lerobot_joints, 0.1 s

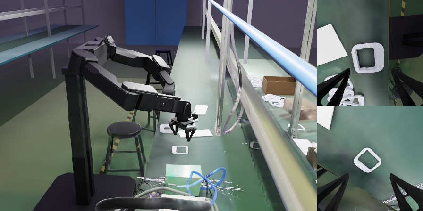R joints -70 36 89 -67 -75 13 73, 525 -243 85, 0 0 -100, 71 -70 0, 99. L joints 68 -21 -96 77 62 -34 -60, 425 31 57, -4 -16 -99, -99 10 2, 99. Camera 560 -1766 809, -10 93 -34, 99 10 0
{"right_j1.pos": -69.8, "right_j2.pos": 36.2, "right_j3.pos": 88.9, "right_j4.pos": -66.8, "right_j5.pos": -75.1, "right_j6.pos": 12.7, "right_j7.pos": 73.0, "right_grip.pos": 99, "left_j1.pos": 68.3, "left_j2.pos": -20.9, "left_j3.pos": -95.8, "left_j4.pos": 77.4, "left_j5.pos": 62.0, "left_j6.pos": -34.0, "left_j7.pos": -60.3, "left_grip.pos": 99}

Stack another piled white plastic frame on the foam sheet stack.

{"right_j1.pos": -69.6, "right_j2.pos": 36.1, "right_j3.pos": 88.9, "right_j4.pos": -66.4, "right_j5.pos": -75.5, "right_j6.pos": 13.0, "right_j7.pos": 73.1, "right_grip.pos": 100, "left_j1.pos": 70.8, "left_j2.pos": -24.0, "left_j3.pos": -95.8, "left_j4.pos": 73.6, "left_j5.pos": 59.6, "left_j6.pos": -41.6, "left_j7.pos": -56.9, "left_grip.pos": 100}
